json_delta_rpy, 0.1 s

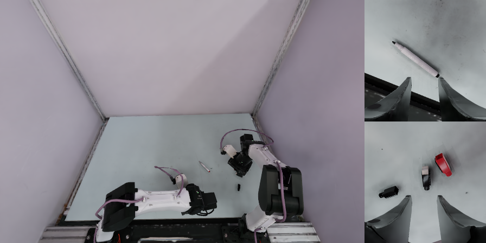R 276 -348 52, 11 14 -99, 76 -65 -1, 35. L 123 -48 48, 44 20 -87, 43 -90 1, 35. Camera -86 -54 864, 68 2 -74, -1 -100 -3

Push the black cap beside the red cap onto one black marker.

{"right": {"position": {"x": -0.4, "y": -0.1, "z": -1.3}, "rotation": {"roll": -0.1, "pitch": 0.2, "yaw": 0.2}, "grip": 0.37}, "left": {"grip": 0.37}}
